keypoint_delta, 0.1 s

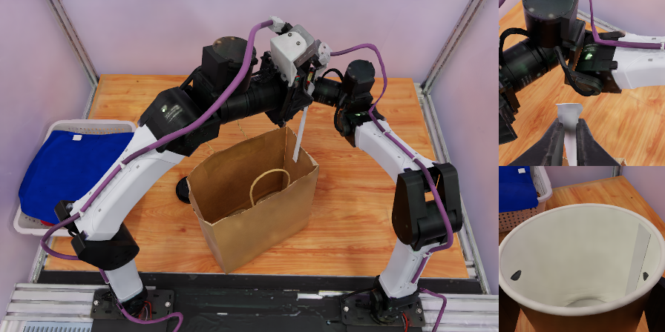R 59 653 607, -94 -5 32, 32 1 95, 79. L 99 488 436, 84 23 50, 51 -1 -86, 8. Camera 959, 0 86 51, 100 0 0

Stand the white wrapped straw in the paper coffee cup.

R500500500501501504498500496 L469459489501476504510476491
